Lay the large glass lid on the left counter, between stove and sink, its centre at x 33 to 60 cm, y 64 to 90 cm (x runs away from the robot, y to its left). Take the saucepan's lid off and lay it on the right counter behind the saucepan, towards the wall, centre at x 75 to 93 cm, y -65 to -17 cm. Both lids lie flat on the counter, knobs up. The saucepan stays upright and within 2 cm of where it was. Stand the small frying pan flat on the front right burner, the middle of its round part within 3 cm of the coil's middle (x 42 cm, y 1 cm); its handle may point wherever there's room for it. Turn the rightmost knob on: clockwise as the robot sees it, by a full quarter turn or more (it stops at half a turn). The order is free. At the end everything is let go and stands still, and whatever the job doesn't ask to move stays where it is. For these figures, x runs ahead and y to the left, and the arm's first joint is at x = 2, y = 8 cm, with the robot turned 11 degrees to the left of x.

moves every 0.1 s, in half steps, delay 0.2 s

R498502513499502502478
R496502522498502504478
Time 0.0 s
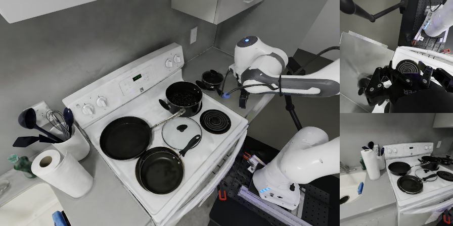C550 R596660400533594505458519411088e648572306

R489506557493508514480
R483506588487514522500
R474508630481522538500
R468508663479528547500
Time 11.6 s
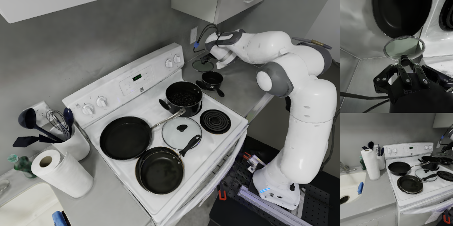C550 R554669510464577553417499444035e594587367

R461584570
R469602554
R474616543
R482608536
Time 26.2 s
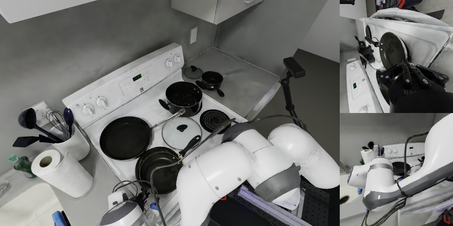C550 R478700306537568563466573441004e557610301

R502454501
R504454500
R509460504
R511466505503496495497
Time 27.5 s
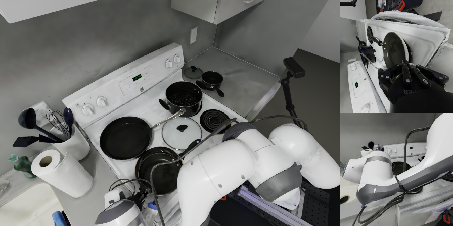C550 R477694304537569562466572440003e557609301

R504496506
R500498504
R497500505
R496500504
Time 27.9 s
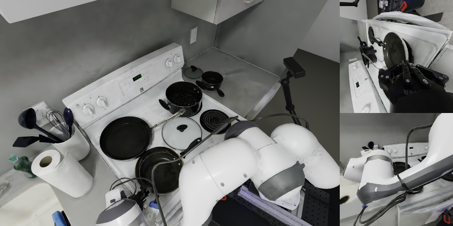C550 R478693305537569562467573440003e558607301

R494500504
R494500504
R494500504
R495500502
R496500500
R496502500
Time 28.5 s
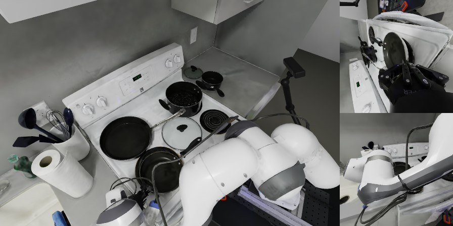C550 R478692306537568563467573441003e558607301

R496502498
R496502498
R496502498
R496502498
R504498506503500499497
R512494512504500496497
R534488530512500490497
R556482545516500486497
R583478563514502485497
R600474577512502486497
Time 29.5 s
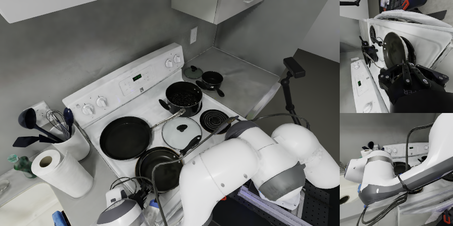C550 R480692308538565566468576443003e559606301

R618470590507502490497
R630470598
R641476608
R651478615
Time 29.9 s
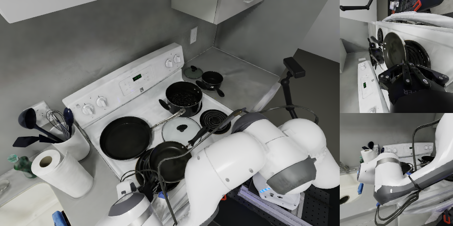C550 R492689320543558569473581448003e565597305

R655482619
R658486618499500506497
R656490618501500507497
R652494616501500507497
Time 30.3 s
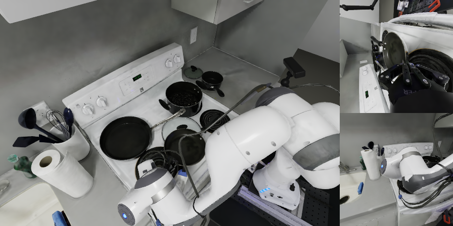C550 R511687338544558569475581448003e579582313

R645498617500500509497
R640500618500500509497
R635504620498498508497
R629506622498496508497
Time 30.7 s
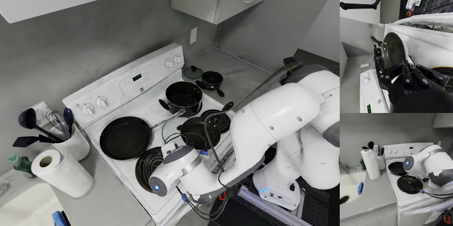C550 R529687354544557569475582448003e593573319

R621514620498494508497
R613518619497492505497
R592524602497492505497
R574528586496492503497
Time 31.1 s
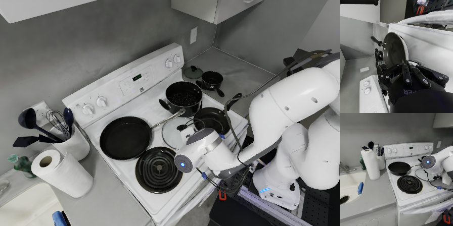C550 R550691376541558571476582448003e608568325

R546530556498494504497
R523532534498494504497
R505526516
R496520509
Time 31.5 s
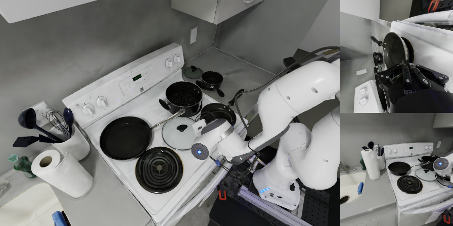C550 R561697387538559571478580445003e614567328

R491512509504502504497
R491508509504504504497
R491508509504506506497
R491506509504506506497
